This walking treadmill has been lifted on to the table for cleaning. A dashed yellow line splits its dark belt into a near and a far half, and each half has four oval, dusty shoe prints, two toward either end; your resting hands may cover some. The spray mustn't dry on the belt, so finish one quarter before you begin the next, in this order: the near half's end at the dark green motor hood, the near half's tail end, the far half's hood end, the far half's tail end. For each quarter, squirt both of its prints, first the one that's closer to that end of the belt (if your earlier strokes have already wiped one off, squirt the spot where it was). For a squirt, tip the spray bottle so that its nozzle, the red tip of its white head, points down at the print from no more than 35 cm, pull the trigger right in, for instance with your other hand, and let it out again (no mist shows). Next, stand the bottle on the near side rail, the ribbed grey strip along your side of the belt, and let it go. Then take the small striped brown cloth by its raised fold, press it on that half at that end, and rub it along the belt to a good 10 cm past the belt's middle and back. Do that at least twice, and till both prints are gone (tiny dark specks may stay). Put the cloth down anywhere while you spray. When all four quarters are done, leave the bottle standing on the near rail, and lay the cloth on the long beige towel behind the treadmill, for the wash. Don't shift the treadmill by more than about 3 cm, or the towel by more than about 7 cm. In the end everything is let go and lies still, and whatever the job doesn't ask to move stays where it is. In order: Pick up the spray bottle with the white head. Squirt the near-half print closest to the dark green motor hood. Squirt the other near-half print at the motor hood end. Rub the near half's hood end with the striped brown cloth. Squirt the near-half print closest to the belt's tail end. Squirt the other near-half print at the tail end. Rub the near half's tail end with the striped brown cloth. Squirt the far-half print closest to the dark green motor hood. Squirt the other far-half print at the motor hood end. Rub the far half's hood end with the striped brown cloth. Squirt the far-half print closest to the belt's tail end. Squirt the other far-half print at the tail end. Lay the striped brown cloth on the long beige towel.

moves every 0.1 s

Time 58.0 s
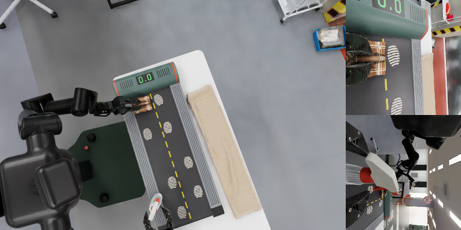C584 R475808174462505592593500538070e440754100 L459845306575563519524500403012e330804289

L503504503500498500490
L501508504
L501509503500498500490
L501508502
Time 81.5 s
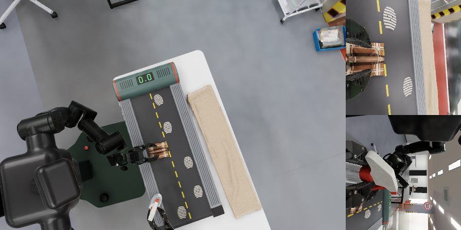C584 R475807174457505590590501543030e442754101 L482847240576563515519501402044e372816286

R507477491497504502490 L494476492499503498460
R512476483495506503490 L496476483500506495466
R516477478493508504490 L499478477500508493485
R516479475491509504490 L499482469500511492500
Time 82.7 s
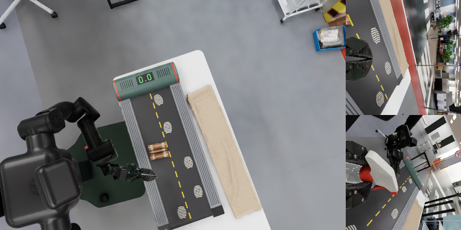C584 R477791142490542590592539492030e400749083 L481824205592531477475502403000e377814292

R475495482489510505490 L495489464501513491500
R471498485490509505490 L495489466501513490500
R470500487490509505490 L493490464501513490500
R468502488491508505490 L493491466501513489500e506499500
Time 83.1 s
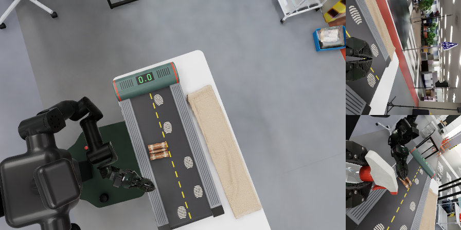C584 R465791135498555584585544473030e384751084 L479819191590517461459509409000e382812293

R468503490491507505490 L492491464501514489500e507499499
R469504492492507505490 L491493465501514490500
R471505493493506504490 L491492465501514490500
R478504495495504503490 L491493466501513490500
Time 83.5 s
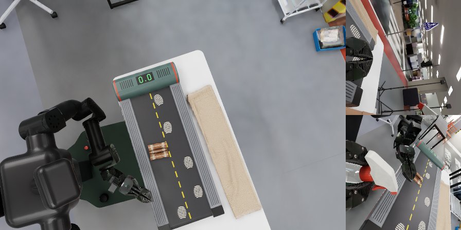C584 R454793132502563578580546461030e372749086 L476815178584505445445516418000e385812292

R485502497496503502490 L490493465500513489500
R493500499 L488495465501514489500
R498500500 L488497466501514489500
L488496466501514489500
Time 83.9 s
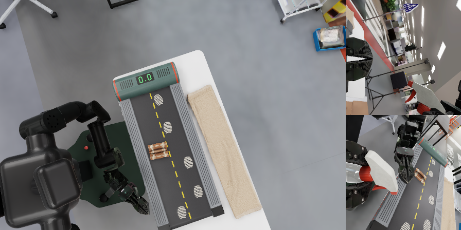C584 R451794131503566575578546457030e368749087 L471811162569491428433528431000e393811289

L487497466502514489500
L486497467501514489500e513499485
L485498467501514489500e513499482
Re499494500 L487499468501512490500
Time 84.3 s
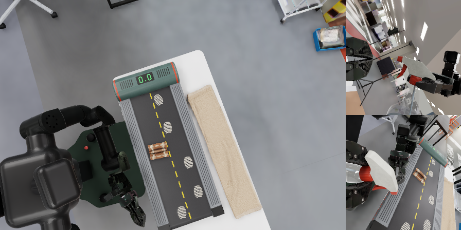C584 R451794131503566575578546457030e368748087 L465809149551482416426540446000e399810282

Re499493500 L488497468501512491500
L492495469501509494500
L497494473501505496500
L497494480500503497500
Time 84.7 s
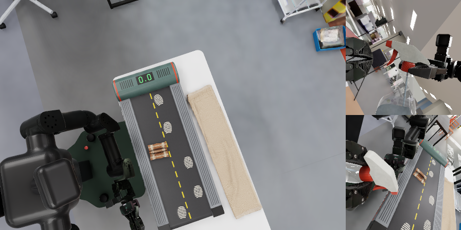C584 R451794131503566575578546457030e368747087 L463807138541479411424546454000e405809275

L499495484
L500495486
L500494487
L500496490
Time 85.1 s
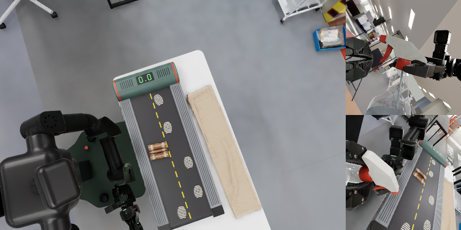C584 R451794131503566575578546457030e368747087 L463804132540478411425547455000e406808269

L501498492
L500498495
L500498495
L500498494
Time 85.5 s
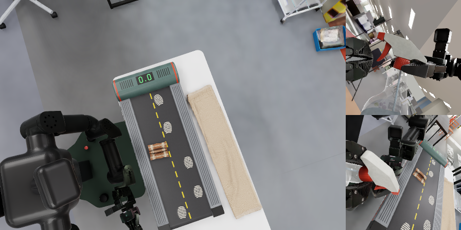C584 R451794131503566575578546457030e368747087 L463803129540478411425547455000e407808267

L501496493
Re499494500 L501498495
Re499494500 L500499497
hold
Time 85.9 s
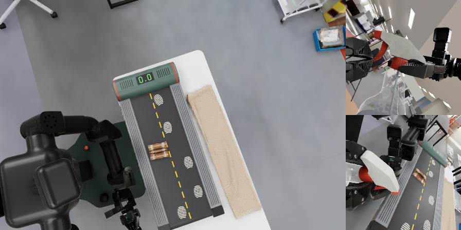C584 R451794131503566575578546457030e368745087 L463802128540478411424547455000e407807266

hold
hold
hold
R501505500496497502490
R502511500491495504490
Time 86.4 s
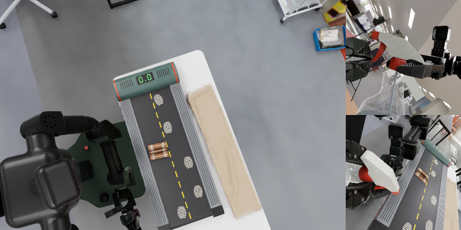C584 R451796131500569573578546457029e370745086 L463802128540478411424547455000e407807266

R504512501494497503490
R506512502
R507513501 L498497500
R508514501 L497493499
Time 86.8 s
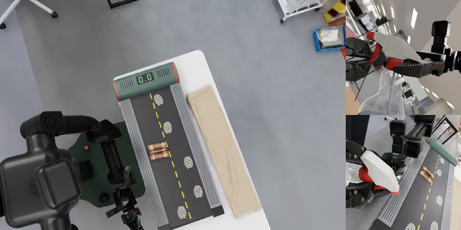C584 R453799132496570571578547458030e375744085 L465806129541481411425548455000e407807266

R510515501 L495490497
R511516500 L493487496497502499500
R511517499 L490483494496503499500
R511517498 L488479492496503498500
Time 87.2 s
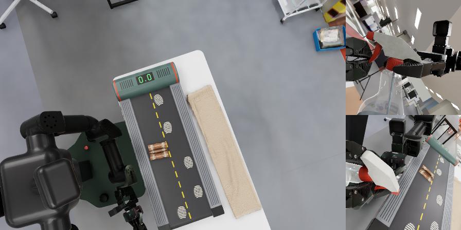C584 R456804133496569572578548459030e378745084 L468810130544484411425548455000e407807267

R512518498497501499490 L485475491495504498500
R513518498497501499490 L483471490494505497500
R514518497497501499490 L481468488493505497500
R514518496497502499490 L480466487493505497500
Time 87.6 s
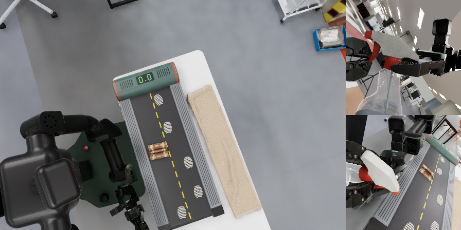C584 R458807135495569572578548460030e382745084 L469812131545486412425548454000e407808267

R513517496497502498490 L479464487493506497500
R510514495497502498490 L479464487493506497500
R510513495496502499490 L478463487492505496500
R511513495496502499490 L479463487492505496500
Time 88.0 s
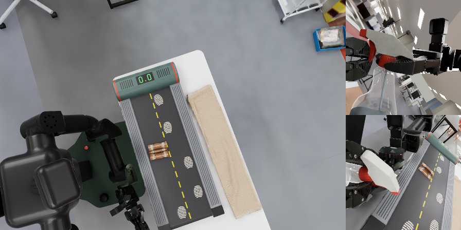C584 R460809135495569572578548460030e384746083 L469813131545486412425548454000e407808267

R511515495497502499490 L478463486493506497500
R512516494497502499490 L478464486493506497500
R511514494496502498490 L478462486492506496500
R510512494496502498490 L477460485492506496500
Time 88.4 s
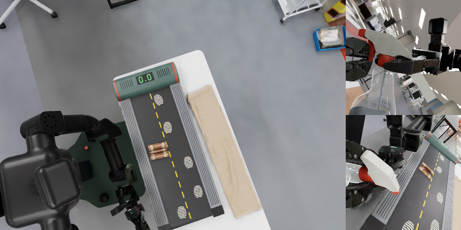C584 R461810136495568573578549460030e385746083 L470814132546487412425548454000e407808267

R509512494496502498490 L476460485492506496500
R509511493496502498490 L476460485492506496500
R509511493496502498490 L476459485491507496500
R508511493496502498490 L476459485491507496500
R508511493496502498490 L476459484492507496500
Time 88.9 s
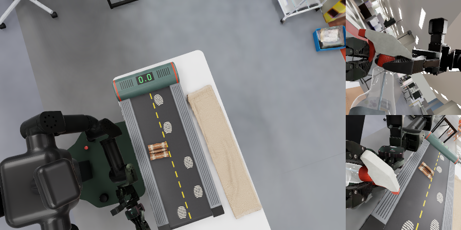C584 R461810136495568573578549460030e385746083 L470814132546487412425548454000e407808267

R508510493496502498490 L476459484492506496500
R508510493496502498490 L475459484491506496500
R508510493496502498490 L475459484491506496500
R508510493496502498490 L475459484492507496500
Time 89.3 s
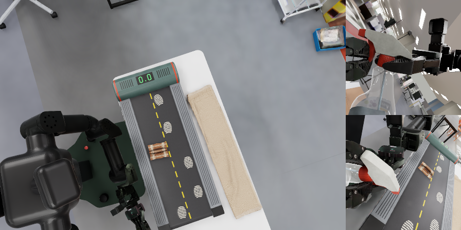C584 R461810136495568573578548460030e385746083 L470814132546487412425548454000e407808267

R508510493496502498490 L475459484492507496500
R507510493496502499490 L475459484492507496500
R507510493496502499490 L475459484491507496500
R507510492496502498490 L475459484491507496500
R507510492496502498490 L475459484492507496500
R507510492496502498490 L475459483492507496500
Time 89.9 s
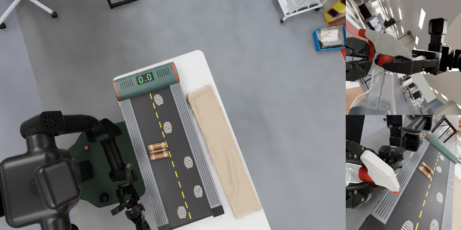C584 R461810136495568573578548460030e385746083 L470814132546487412425548454000e407807267

R507510492496502498490 L475459483492507496500
R498498490496502498490 L481470488492506496500
R490487488496502498490 L488481492492506496500
R485480488496501499490 L490485494493505497500
R483478491 L494489498497502498500
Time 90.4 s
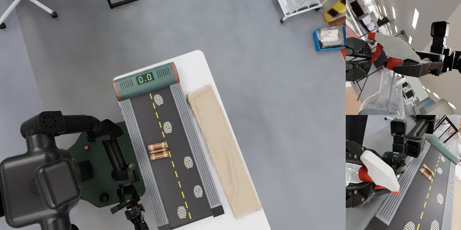C584 R456804133496570571578547458029e379745084 L468810131541480411424547455000e409806267

R481477501499498499490 L491488505498499499500
R479475510501495500490 L496494516501494500500
R487485508501496500490 L500504514502495501500
R494493513501494500490 L498503519502494502500
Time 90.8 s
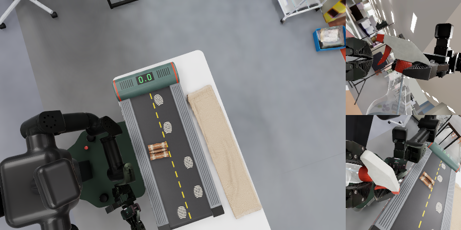C584 R450796136492570571580547463029e375743085 L465805135545479413427547451000e407807272

R495496520501492501490 L499503527503491502500
R495497520501492501490 L497503524503493502500
R497499515501494501490 L498502519502494501500
R498500514502495501490 L500503518502494501500
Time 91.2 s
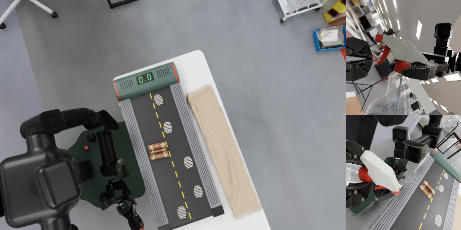C584 R449795143484568571582549471029e380743084 L463804143553481417431547445000e403809279

R499501513501495501490 L500505517503495502500
R499501510501496500490 L501504514502495501500
R499500509501497500490 L502504512502496501500
R499500505 L502507508502497501500
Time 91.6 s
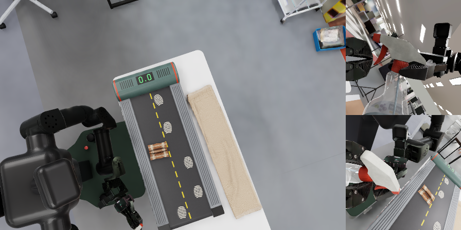C584 R448795147480567571583550476029e383743083 L463803147557483420433547443000e401809283

R499500505500498501490 L502505508502497501500
R499501506 L501505509502497501500
R499501507501498500490 L500503509502497501500
R499500506501497500490 L501505509502497501500
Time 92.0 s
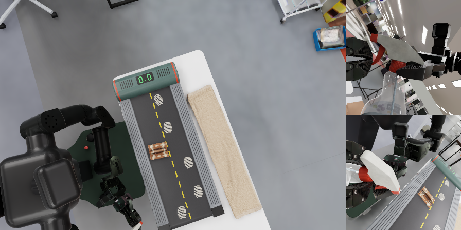C584 R448795149478567571584550478029e385743083 L462802149559484421434547441000e399809284

R500500504 L501505506
L503507504e494502501
L503507503
L504507504
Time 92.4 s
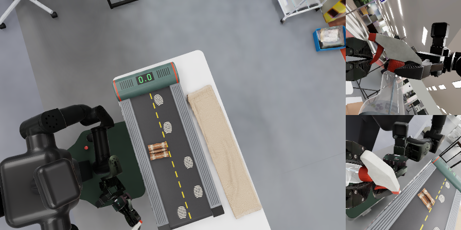C584 R448795149477567571584550480029e386743083 L461802150560484421435547441000e398810284

L504507503
L504508503
L503506503
L502504502
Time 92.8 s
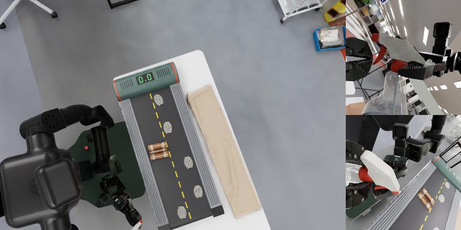C584 R448795149477567571584550480029e386743083 L462803151560485422435548441000e398810285

L501502501
hold
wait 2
R504507503498501499490
R508514505497502498490
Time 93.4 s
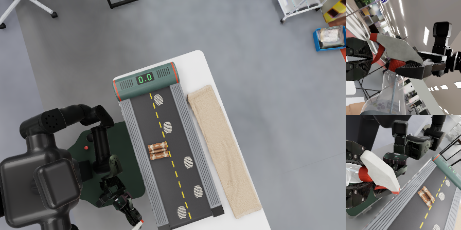C584 R450797150479568570584549478029e387743083 L462804151561486422435548441000e398810285

R506515505
R506514504 L499498499
R507514503 L497493497
R508515503 L495490496
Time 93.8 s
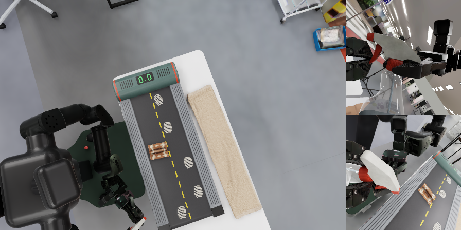C584 R452802152479568570584549478029e390744083 L465808153563489423436549441000e398810285

R508516503 L493486494497502498500
R509517502 L491482492496502498500
R510517502 L488477490495503498500
R510517502 L486473488494504498500
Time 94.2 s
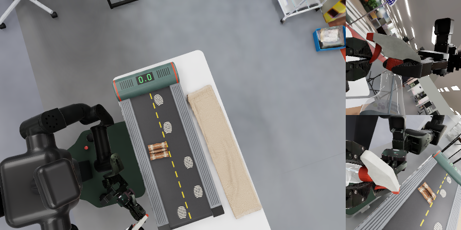C584 R455806154478567571584550479029e394744082 L467813155565492424437550441000e397810286

R511517502 L485469486493505497500
R512517501497501499490 L483467485492505497500
R511515501497501499490 L482464484492506497500
R509512499498501499490 L481462484492506497500
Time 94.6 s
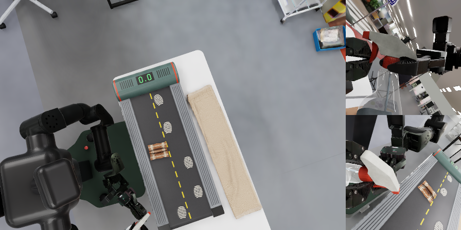C584 R457809155477567571584551479029e397744083 L468815155565494425437550441000e397810286

R508512499 L481462483492506496500
R509512499497501498490 L481461483491506496500
R510514499497501498490 L481461483491506496500
R510514499497502498490 L480460482491506496500
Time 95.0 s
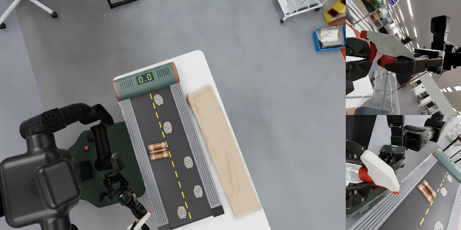C584 R458810156477567571584551480029e399744083 L468815156566494425437551441000e397810286

R509513499497502498490 L480459482491506496500
R508511498497501498490 L480459482491506496500
R508511497497501498490 L480459482491506496500
R507510497497501498490 L479459482491506496500
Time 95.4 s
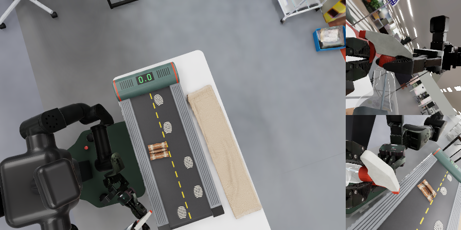C584 R458811156477567571584551479029e400744083 L468815156566494425437551441000e397810286

R507510497497501498490 L479459481491506496500
R507510497497501498490 L479459481491506496500
R507510497497501498490 L479459481491506496500
R507510497497501498490 L479459481491506496500
R507510497497502498490 L479459481491507496500
R507510497497502498490 L479459481491507496500
R507510496497501498490 L479459481491507496500
R507509496498501498490 L479458481491506496500
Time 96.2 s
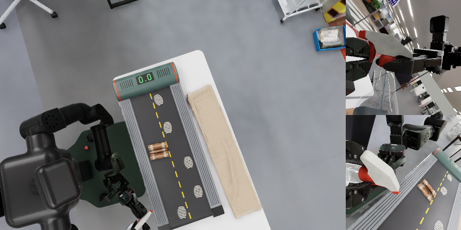C584 R459811157477567571584551479030e400744083 L468815156566494425437551441000e397810286

R507509496498501498490 L479458481491506496500
R506509496497501498490 L479458480491507496500
R506508496497501498490 L479458480491507496500
R506508496497501498490 L479458480491507496500
R506508496497502498490 L478458480491506496500
R506508496497502498490 L478458480491506496500
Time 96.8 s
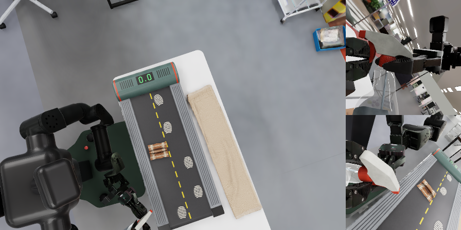C584 R459812157477566571584551480030e400744083 L468815156566494425437551441000e397810286

R506508495497501498490 L478458480491507496500
R506508495497501498490 L478458480491507496500
R506508495497501498490 L478458480491507496500
R506508495497501498490 L479458480491507496500
R506508495497501498490 L479458480491507496500
R503503494497501498490 L481462483491506496500
R500499493497501498490 L483467485491506496500
R493489490497502498490 L484474491491506496500
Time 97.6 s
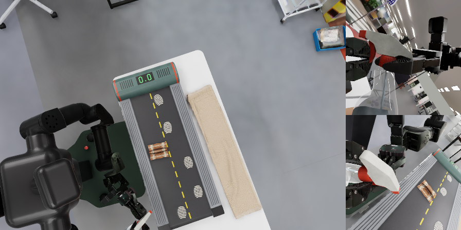C584 R457810156477567571584551479029e398744083 L467814155564491424436550441000e397810287

R487480488497501498490 L487483498493505497500
R489481488497501498490 L491491502495503498500
R491482490498501497490 L485494511497502498500
R487479492 L480503524
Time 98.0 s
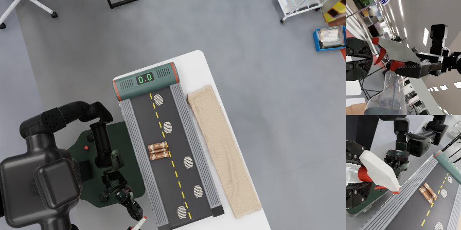C584 R452802152479569569584549477029e390744083 L462810158561484422436548440000e395809291

R489481494 L482508524
R495490500 L488506526500499501500
R497497505501500499490 L493503533500498501500
R498499506 L496505533501497501500e480494523
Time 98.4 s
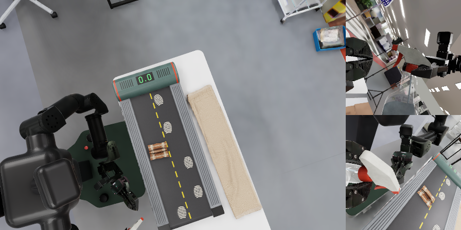C584 R449798152479568570585548478029e387744083 L457812170562485423436548440000e389807301

R497502516503498499490 L500502532500496501500e481494520
R496503527504497498490 L503502534499496502500
R494504530505496497490 L506502536500496501500
R495504531505496497490 L505502536500496501500
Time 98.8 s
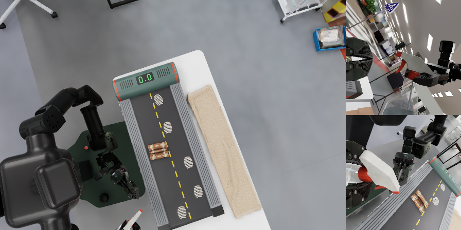C584 R448799163480565573587546483029e389745083 L458812184566486426439546436000e383803310

R494504534505496497490 L505502537500496501500
R494504534505495497490 L505502535501496501500
R493504534506495498490 L505502535500496501500
R494504535506496497490e515507501 L504501536500496501500e482487517
